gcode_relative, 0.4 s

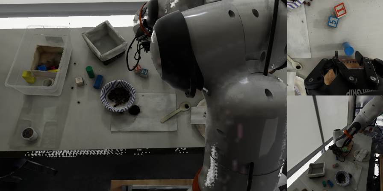R 590 83 90, -2 3 -100, 100 -4 -2, 51. Camera -2 171 870, 46 0 -89, -1 -100 -1

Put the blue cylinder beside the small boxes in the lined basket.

G91 G1 X0.1 Y0.5 Z0.1 A-0.3 B-0.1 C0.1 S50.7
